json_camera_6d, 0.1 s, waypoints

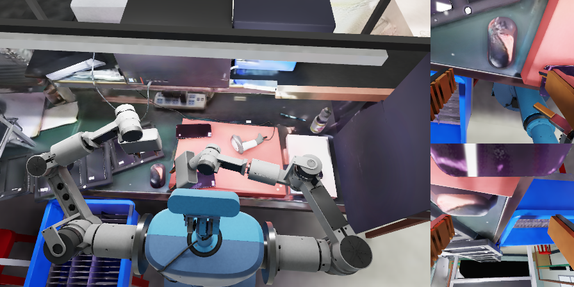R -183 156 1108, -60 45 66, 13 87 -47, 68. L -273 44 1043, 0 47 88, 99 -12 6, 64. Camera 1151, 0 -48 -88
{"right": {"position": [-0.183, 0.156, 1.108], "rotation": [0.790, 0.200, 0.579, 0.126, 0.872, -0.474], "gripper": 0.068}, "left": {"position": [-0.273, 0.044, 1.043], "rotation": [-0.137, -0.872, 0.469, 0.991, -0.122, 0.062], "gripper": 0.064}}

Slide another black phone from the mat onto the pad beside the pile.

{"right": {"position": [-0.183, 0.157, 1.107], "rotation": [0.790, 0.199, 0.579, 0.126, 0.873, -0.472], "gripper": 0.068}, "left": {"position": [-0.270, 0.044, 1.045], "rotation": [-0.130, -0.873, 0.470, 0.991, -0.118, 0.055], "gripper": 0.063}}
